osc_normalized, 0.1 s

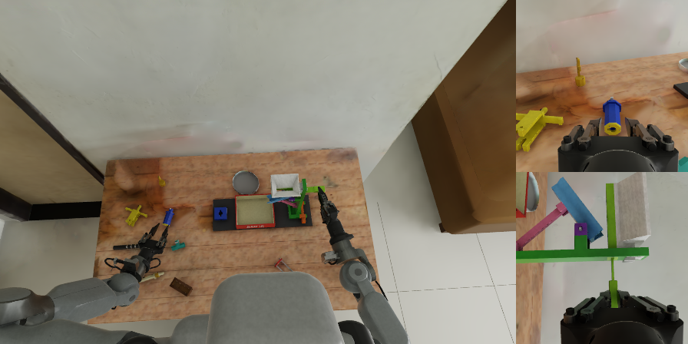R 490 -251 220, 97 25 -1, 1 1 100, 12. L 434 330 43, 87 -24 -43, -26 -97 1, 37. Camera 48 -18 1272, 44 -2 -90, -4 -100 0

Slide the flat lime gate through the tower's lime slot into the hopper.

[0.000, 0.015, -0.001, 0.000, 0.000, 0.000, 1.00, 0.000, 0.000, 0.000, 0.000, 0.000, 0.000, 0.18]
